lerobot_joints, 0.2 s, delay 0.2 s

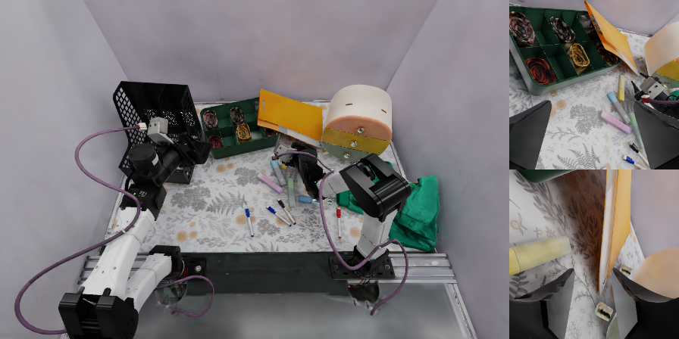R joints 30 110 40 52 18 -54, 440 -146 62, 94 19 -29, 34 -44 83, 40. L joints -4 51 39 2 20 -27, 320 211 254, 90 -40 -16, -28 -82 49, 90. Camera -129 24 849, 52 2 -86, 0 -100 -2
{"right_j1.pos": 29.9, "right_j2.pos": 110.2, "right_j3.pos": 40.0, "right_j4.pos": 52.1, "right_j5.pos": 17.5, "right_j6.pos": -53.6, "right_grip.pos": 45, "left_j1.pos": -4.0, "left_j2.pos": 51.0, "left_j3.pos": 39.0, "left_j4.pos": 2.0, "left_j5.pos": 20.1, "left_j6.pos": -26.5, "left_grip.pos": 100}

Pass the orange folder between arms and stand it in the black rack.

{"right_j1.pos": 31.1, "right_j2.pos": 119.3, "right_j3.pos": 45.8, "right_j4.pos": 63.2, "right_j5.pos": 22.4, "right_j6.pos": -61.0, "right_grip.pos": 45, "left_j1.pos": -4.0, "left_j2.pos": 51.0, "left_j3.pos": 39.0, "left_j4.pos": 2.0, "left_j5.pos": 20.1, "left_j6.pos": -26.5, "left_grip.pos": 100}
